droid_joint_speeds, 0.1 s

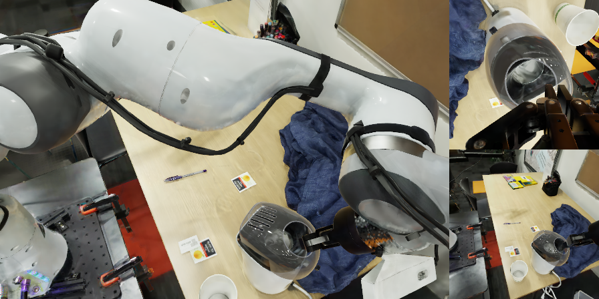R joints -14 41 -32 -74 26 83 -130, 519 -327 312, -23 37 -90, -95 9 28, 9. Camera 261 -475 904, 30 55 -78, 88 -47 0

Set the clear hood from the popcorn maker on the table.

[-0.10, 0.11, 0.05, 0.17, 0.06, -0.10, 0.07, 0.90]
